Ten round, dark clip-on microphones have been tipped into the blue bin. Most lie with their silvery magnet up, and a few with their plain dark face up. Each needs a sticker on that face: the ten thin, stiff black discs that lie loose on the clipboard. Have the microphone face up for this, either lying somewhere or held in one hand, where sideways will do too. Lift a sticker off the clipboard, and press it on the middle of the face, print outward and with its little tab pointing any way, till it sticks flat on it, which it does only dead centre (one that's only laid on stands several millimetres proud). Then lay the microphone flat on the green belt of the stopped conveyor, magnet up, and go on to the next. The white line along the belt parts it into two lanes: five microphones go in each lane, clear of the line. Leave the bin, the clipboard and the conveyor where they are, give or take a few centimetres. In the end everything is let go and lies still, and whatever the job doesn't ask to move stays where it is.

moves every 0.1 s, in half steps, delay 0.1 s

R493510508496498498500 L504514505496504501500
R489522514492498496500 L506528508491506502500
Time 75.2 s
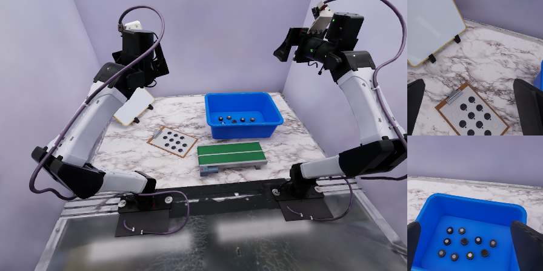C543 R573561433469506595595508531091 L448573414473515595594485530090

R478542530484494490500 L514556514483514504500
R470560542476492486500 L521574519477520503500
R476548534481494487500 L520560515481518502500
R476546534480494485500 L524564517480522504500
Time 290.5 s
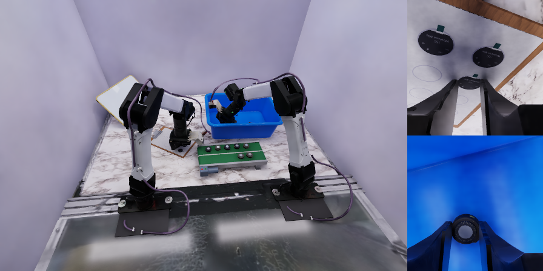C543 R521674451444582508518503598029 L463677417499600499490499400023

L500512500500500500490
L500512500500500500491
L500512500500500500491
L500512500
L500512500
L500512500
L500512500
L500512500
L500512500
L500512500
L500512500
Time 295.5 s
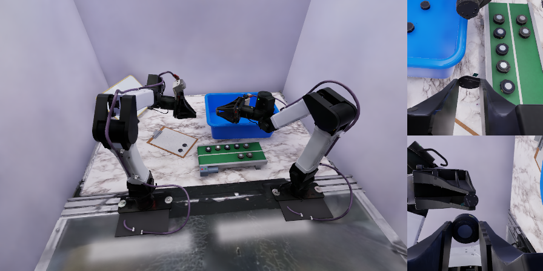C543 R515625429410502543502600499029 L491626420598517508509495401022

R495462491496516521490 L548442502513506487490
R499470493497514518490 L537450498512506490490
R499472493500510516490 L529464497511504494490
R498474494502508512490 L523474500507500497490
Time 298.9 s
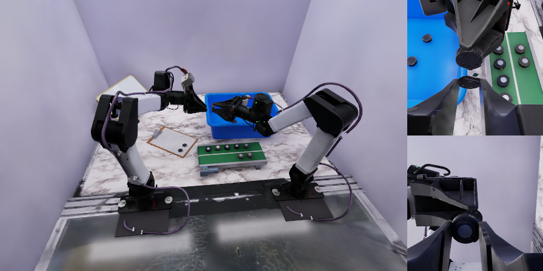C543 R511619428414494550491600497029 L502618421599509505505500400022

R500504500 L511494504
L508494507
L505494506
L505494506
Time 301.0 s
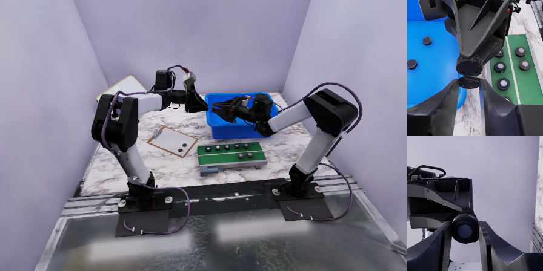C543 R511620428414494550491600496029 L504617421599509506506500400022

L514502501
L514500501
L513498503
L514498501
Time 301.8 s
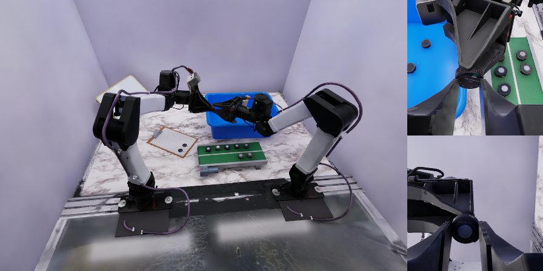C543 R511620428414495550492600496029 L507618422599510505505500400022

L513500500
L513500500
L512500498
L512500498
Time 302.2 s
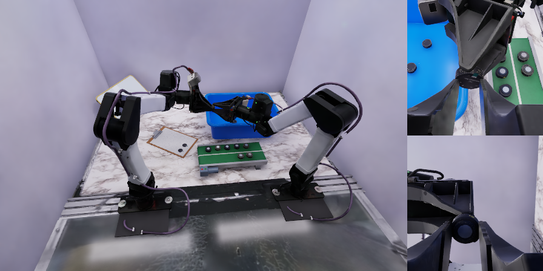C543 R511620428414495551492600496029 L508618422599510506506500400022

L512500498
L510500497
L510500497
R496500495 L509500495
R496498495 L509500495
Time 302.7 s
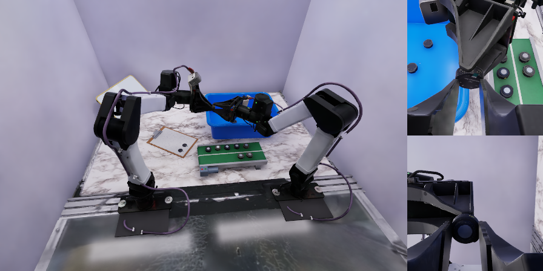C543 R511620429415495552492600496029 L508618423599510507507500400022

R496498495 L508500494
R495498494 L508500494
R495498494 L507500492
R495498494 L507500492
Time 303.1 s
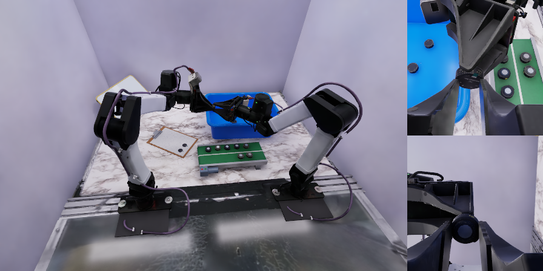C543 R512620429415495552492600496029 L508618423599510508508500400022

R495498494 L507500492
R495498494 L507500492
R495498494 L507500492
R495498494 L499498493500504500534
R495498494 L491498492500504500534
R495498494 L490498490500504500528
R501498502 L489498483499508498500
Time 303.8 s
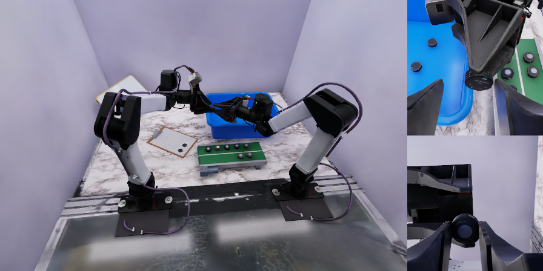C543 R511620427413495549492600496029 L509618423599510508508501400054

R509498508 L477498490
R514498511 L471498493
R519498511 L455496492
R523500510 L441496491
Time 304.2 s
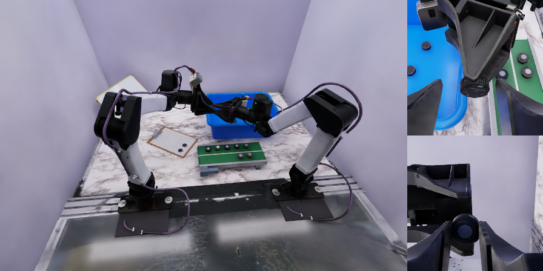C543 R510620427413495549492600496029 L509618422599509505505500400055

R521504504505502496490 L430504493491492505500
R523506500508500491490 L429510488483484511500
R521508494513496484490 L436518485475476517500
R521512488515494477490 L443526487469470522500
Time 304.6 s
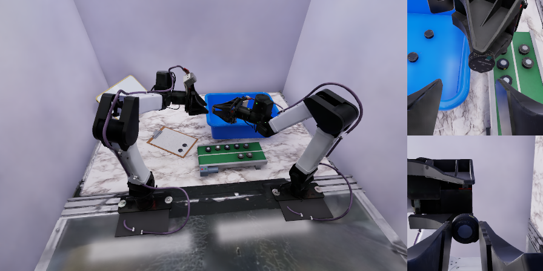C543 R511621426412496548494600498029 L502620423599512509510496401055

R522522482518490468490 L447534494466464525500
R521532478520488461490 L448540499463458527500
R521538475522484457490 L449544500461456529500
R520540476523484453490 L449542500460454530500
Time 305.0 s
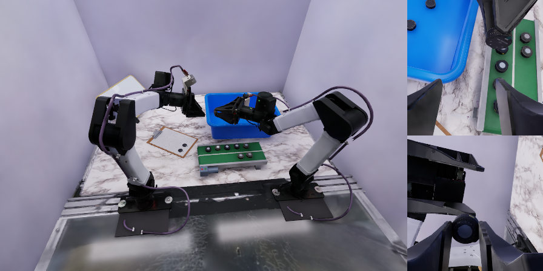C543 R513623422409503542507600507029 L498624422595525520524484404055

R521538478523482453490 L450540502460454530500
R521534478526482453490 L452538501460454530500
R524534478526482453490 L455540495459456528484
R524538478526482453490 L455540495459454528484
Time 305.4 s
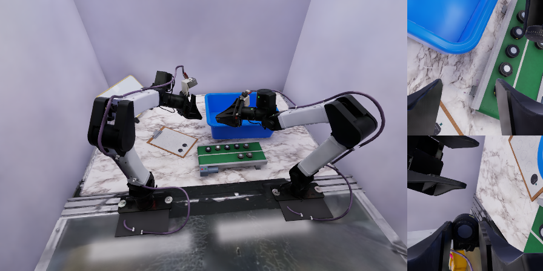C543 R514627417408517535526594521029 L494630423585543532545473415053

R524538475525482451490 L455542495459454528488
R524538473525482451490 L455544495459454528500
R524536473525482451490 L453548497457454527500
R523536471525482451490 L453552497456454528500
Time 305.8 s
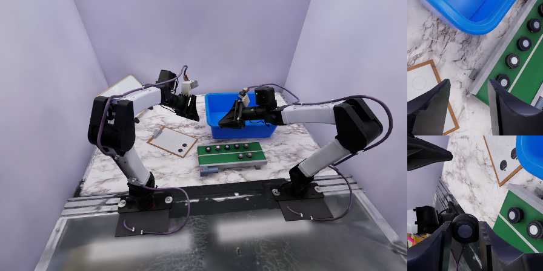C543 R517632413411535528543582537029 L490635424570560539566467432039

R525538474527484450490 L453552497456454528500
R528538477527486450490 L455550495457454530500
R530536476527486450490 L454548494457454530500
R530532480528486452490 L453546489457452530500
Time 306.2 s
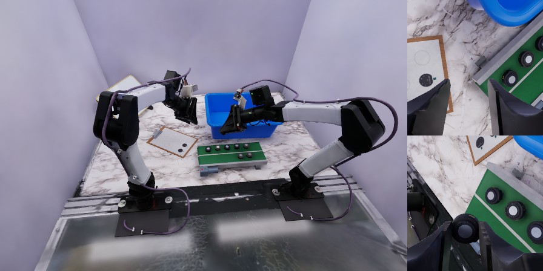C543 R517637408416548524553568550029 L488641425556574538580466450039

R532530482529486450490 L450546489457452530500
R532530482529486450490 L452546488457452530500
R533530484529486450490 L450546486457454530500
R534530485529488450490 L452546485457454530500
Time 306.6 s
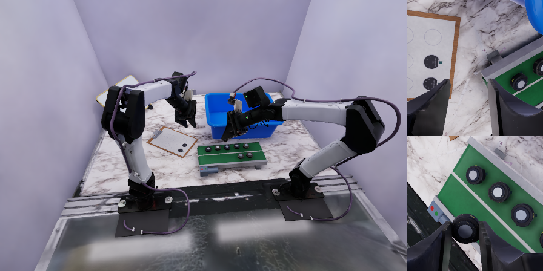C543 R519642402425562523560549564029 L485648426538586533591471472039

R536530487531488452490 L452544482456454531500
R536532487531490452490 L451544481456454531500
R534532491528490455490 L452542479457454530500
R533530496526494459490 L450542476459456528500
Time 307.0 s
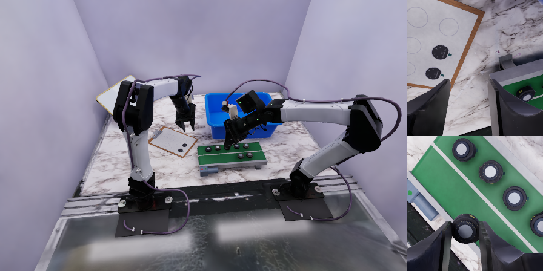C543 R521648396437574524560527576029 L482655427521595523598479494039

R529526505522496464490 L453536474462462526500
R526528507519498466490 L456530474466466522500
R523536507516500472490 L459526474472472520500
R521544506514502476490 L460522476474474519500
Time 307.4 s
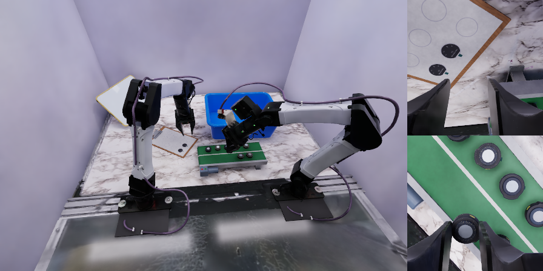C543 R523652393446579528557510582029 L480661427509599511599490512039

R519536508509504482490 L463514476480480514500
R519542511504506486490 L465518479482482512500
R516542513502506490490 L465522479483486511500
R512540511502506493490 L465526479483486511500
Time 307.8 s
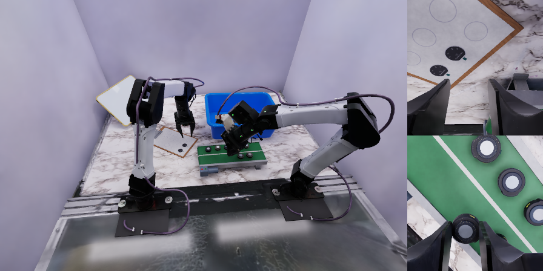C543 R524656393451582530556504583029 L479664427504600506598495520039

R512534511503506495490 L467522478485488510500
R510526512503506495490 L468518480488490507500
R509520514503506495490 L469516481489492506500
R507520512502506496490 L469520481489494506500
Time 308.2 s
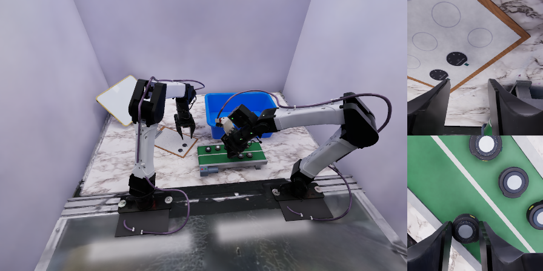C543 R524659393451582530555503583029 L478667427502600504597497522039

R510524510501506494490 L468526480489494506500
R512524508501506494490 L467530475489494506500
R512522508501506494490 L467526475488494507500
R510518510501508494490 L468518477489494506500
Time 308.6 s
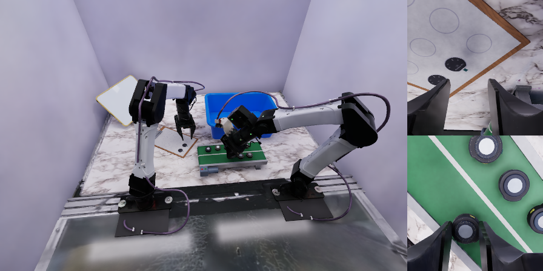C543 R524660393451582530555503583029 L478669427502600504597497522039

R510516510501508494490 L468512480489494506500
R513516510501508494490 L468510480489494506500
R512514508501506494490 L468510477488494504500
R512512508501506494490 L468508477488494504500
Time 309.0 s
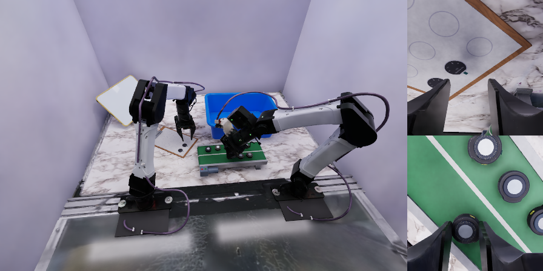C543 R524661393451582531556502583029 L478670427502600504597497522039

R509508505499506496490 L471508477488496504500
R505504503 L475504482491496505500
R504502502 L486500486494498502500
L494498489
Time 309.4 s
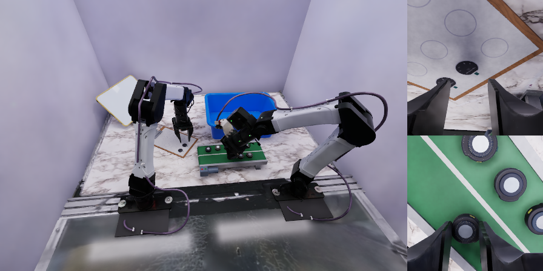C543 R525662394453582532557501582029 L475671425500600501597500525039

L499496493
L502494499
L501496502
L503496503
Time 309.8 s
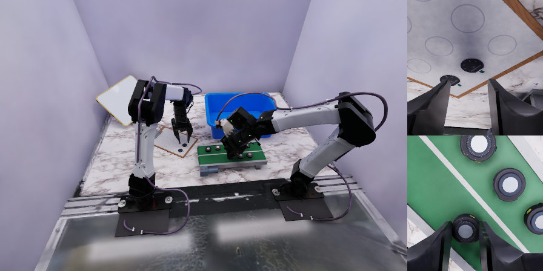C543 R525662394453582532557501582029 L474672423499600499597501525039

L503496503
L503496503
L503496503
L503496503
L503496503
L503496503
R500500497500498500519 L503496503
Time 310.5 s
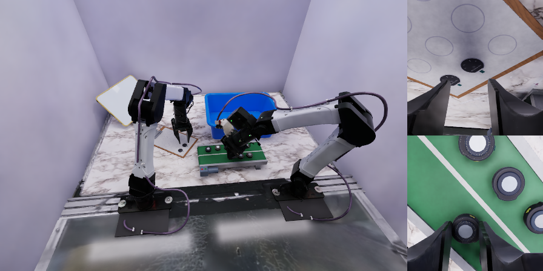C543 R525662394453583532558501582029 L474672423499600499597501525039

R499500498500498500519 L503496503
R499500498500498500517 L503496503
L503496503
L503496503
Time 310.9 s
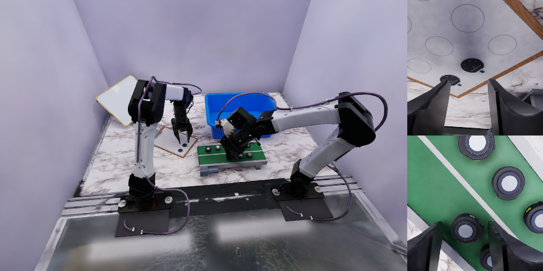C543 R525663394454583532558501582046 L474672423499600499597501525039

L501496502
L503496503
R499484498 L501496502
R500468500
R498430501
R494390505
R494358533505504506500
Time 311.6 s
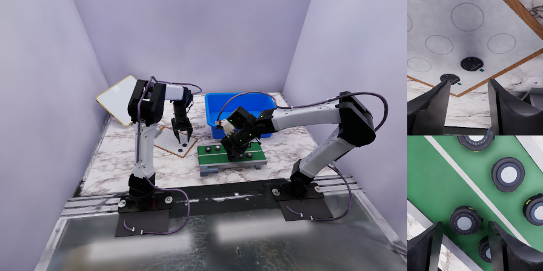C543 R526661393456585530558501582046 L474671424499600499597501525039

R506350555505508506500
R522368585503512503500
R532392600500514497500
R530426594498510494500
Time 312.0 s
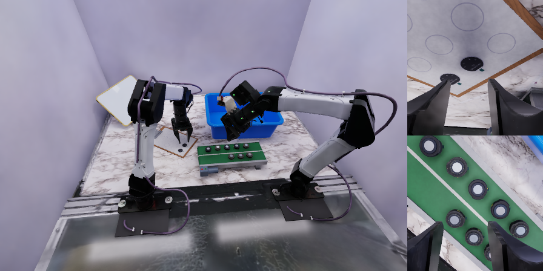C543 R526638405454581537564501577046 L474671424500600499597501525039

R525448582497506493500
R519454572496502495500
R512460550
R508458555501500502500
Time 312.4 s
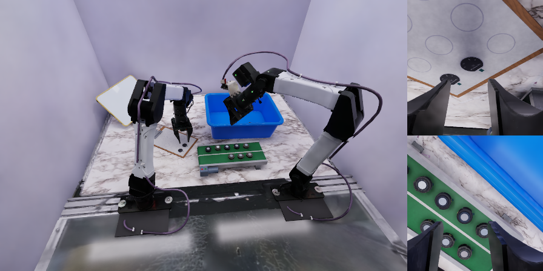C543 R530631420460583539570501571046 L475671424500600500597501525039

R509458559501502502500
R509452575501504502500
R506460565
R508488561503502500500
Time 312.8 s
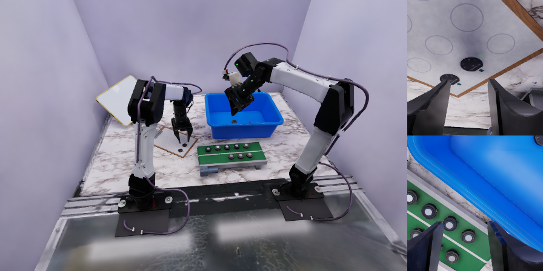C543 R532627430462583540574501568046 L475671424500600500597500525039

R508514555501504502500
R510528569503506503500
R505518563505506503500
R499520568509504505500
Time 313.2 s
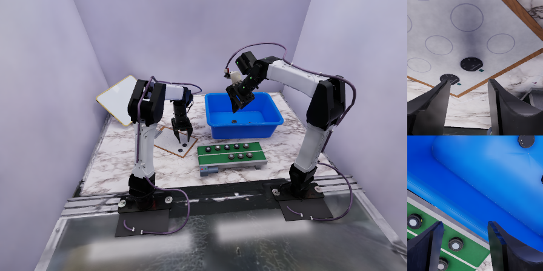C543 R535631438466585539577502564046 L475671424500600500597500525039

R494524569511504507500
R496534581511506507500
R500530570509506505500
R500538570508506504500
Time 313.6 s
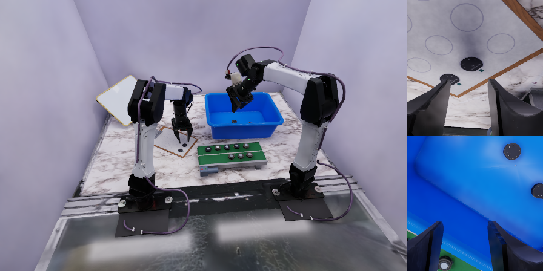C543 R536637447467585541580502560046 L475671424500600500597500525039

R499538568509506505500
R500546577509506505500
R502538566508506504500
R502544566508506504500
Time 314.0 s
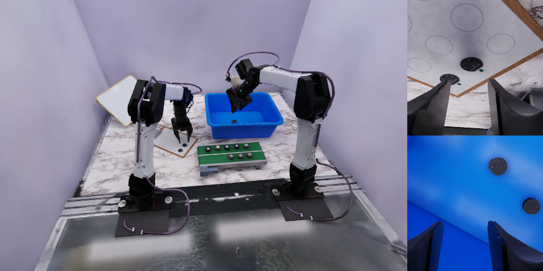C543 R538645456469585543583502556046 L475671424500600500597500525039

R499542565508506504500
R498542571511508504500
R501548568508508504500
R500540564511508504500
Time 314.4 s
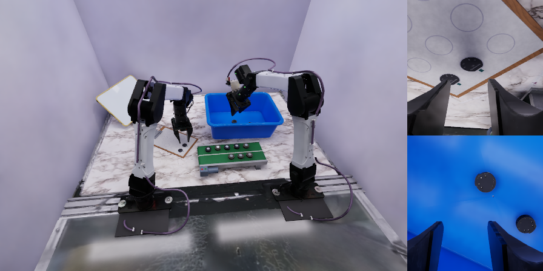C543 R539655463471586543585502553046 L475671424500600500597500525039

R497518554512506506500
R494510543514504504500
R495508535512502506500
R495514529511502504500
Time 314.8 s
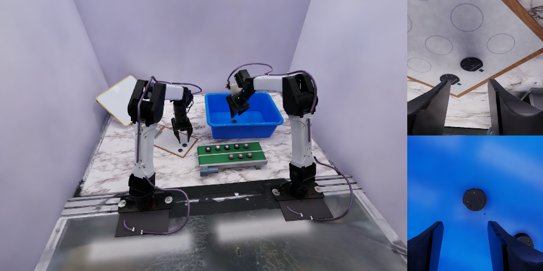C543 R540661468472585545586502551046 L475671424500600500597500525039

R498518523508502504500
R498520517507502502500
R498518517507502502500
R497514515507502502500
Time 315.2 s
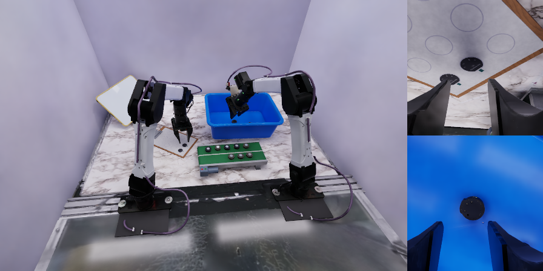C543 R540665469472584546586501551046 L475671424500600500597500525039

R497514515507502502500
R497514515
R499510514
R497504515
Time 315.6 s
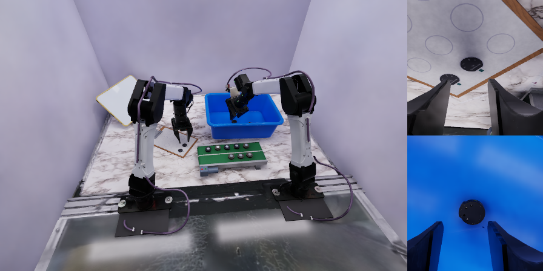C543 R540667469472584546586501551046 L475671424500600500597500525039

R499498514
R499496514
R499498511
R499498511
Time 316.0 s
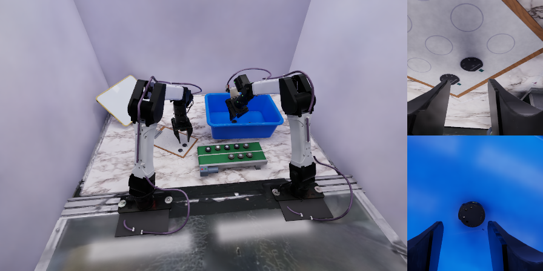C543 R540667470471584547586501551046 L475671424500600500597500525039

R499498511
R501498507
R501500504
hold
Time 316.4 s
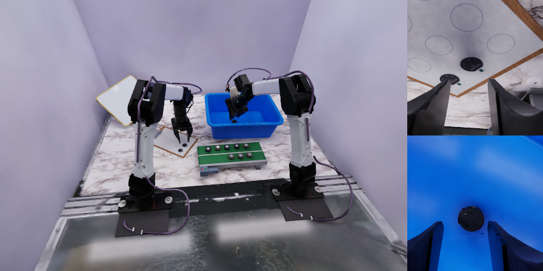C543 R539667471471583548586501550046 L475671424500600500597500525039

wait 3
R503508500 L503510500
R505516503 L504520499
R505524503 L504528499
R507528502 L503532500
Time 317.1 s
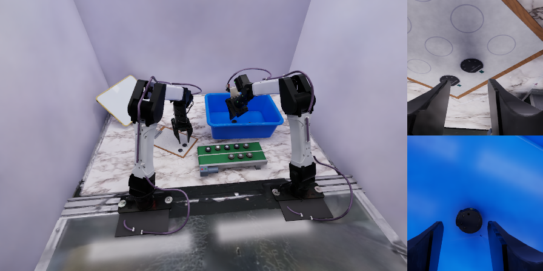C543 R540668471471582549587501550046 L474672423500600500597500525039

R503524500 L503532503
R501518502 L504530505
R498516501 L504530505
R498512501 L504528502
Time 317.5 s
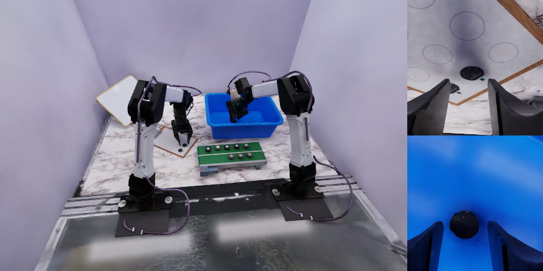C543 R541672472472583548587501549046 L474674423500600501597500525039

R500514500 L503530500
R498514501 L503530500
R498510501 L502526499
R500506500 L502522499
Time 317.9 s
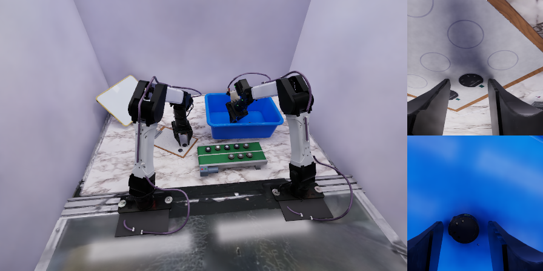C543 R540674472471583549587501549046 L475676424500600501597500525039

L502518499
L502516499
L502516499
L502514499
L502514499
L502514499
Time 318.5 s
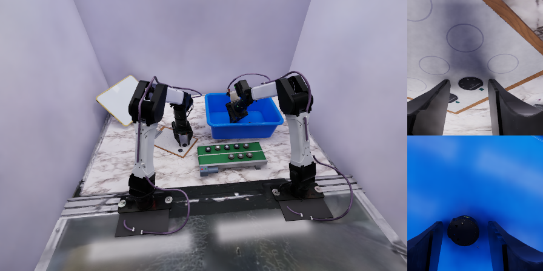C543 R540674472471583549587501549046 L475677424500600501597500525039

L502514499
L502514499
R500496500500498500469 L502514499497500503483
R500498500500498500469 L502514499497500503483
R498496501500498500477 L500514497497500503487
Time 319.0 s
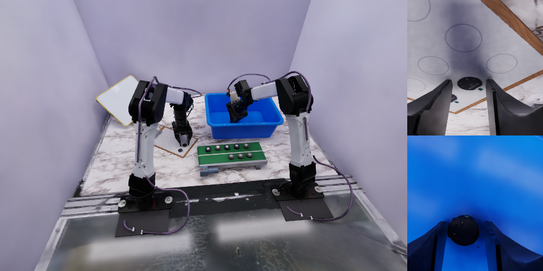C543 R541675472472583548587501549029 L475677424501600501597499525024

R498496501500498500488 L500514497
R498498501500498500488 L497514497
R498498501500498500488 L497514497
L499514496497500503489
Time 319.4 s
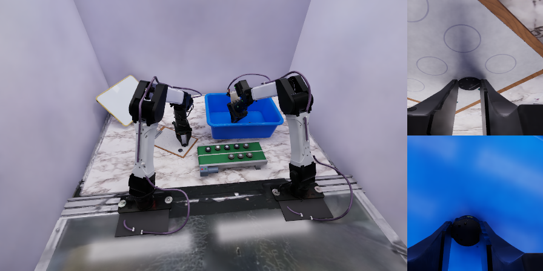C543 R541675472472583548587501549029 L475677424501600501597499525023

L497514497497500503489
L497514497498500504491
L497514497498500504491
L497514497498500504491
L497514497
L497514497
L497514497
L497514497
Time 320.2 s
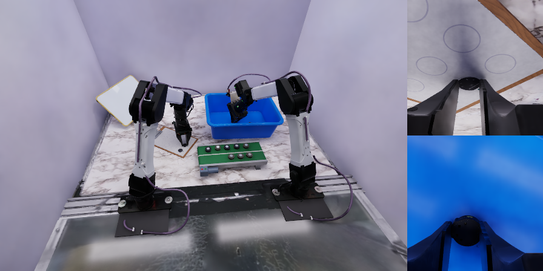C543 R541675471471583548587501550029 L475677424501600501597499525022

L497514497
L497514497
L497514497
L497514497
L497514497
L497514497
L497514497
L497514497
L497514497
R500484500 L497500497
R500466500 L497488497
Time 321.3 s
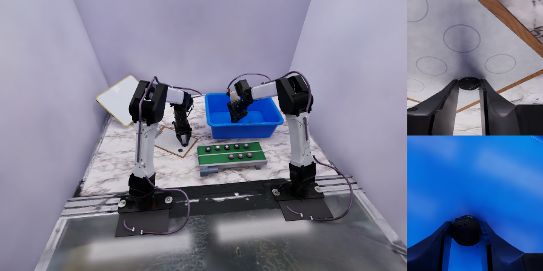C543 R541674472471583548587501550029 L475677424501600501597499525022

R493432485 L496460495498504504490
R487404472500496500490 L494432492498506504490
R479392452500494500490 L487424484500514503490
R475378443504492502490 L481420482503522500490
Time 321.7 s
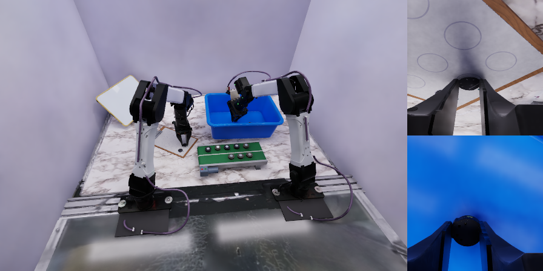C543 R541670471472584546587501550029 L475675424500600498597500524022

R464376436507490502490 L474422475506530501490
R469402443507492502490 L476422480507526499490
R472412443504492502490 L474424480509528498490
R477420439503494500490 L470430476507530499490
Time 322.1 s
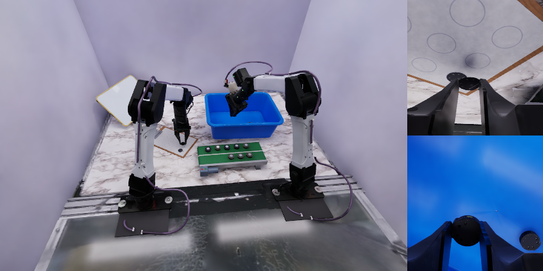C543 R536656464468583546583501555029 L473671421500600497599501514022

R474414433502494499490 L467436472507532499490
R475418443504494502490 L470442473506528501490
R473410442505496503490 L467444472507528499490
R477412439505496503490 L466444474507528499490
